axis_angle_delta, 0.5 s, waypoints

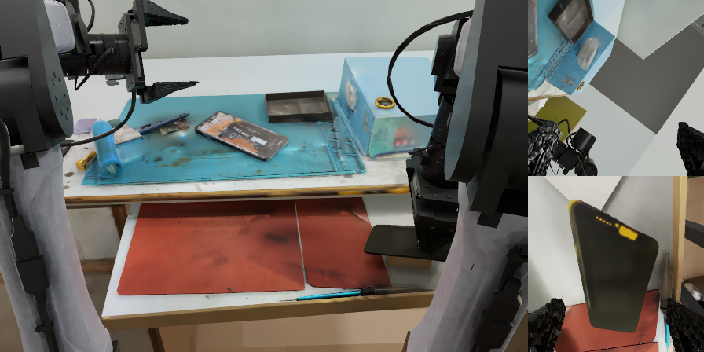R 263 -229 72, -2 6 -100, -98 18 3, 80. L 495 105 225, 41 -89 -20, 59 9 80, 93. Camera -149 -11 522, 76 0 -65, -2 -100 -2

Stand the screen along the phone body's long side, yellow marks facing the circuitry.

right position: 0.0 -1.0 0.1; rotation: -0.85 -0.29 -0.44 3.7; gripper: 7.9
left position: 0.0 -0.1 0.0; rotation: 0.93 -0.35 0.01 0.6; gripper: 9.4
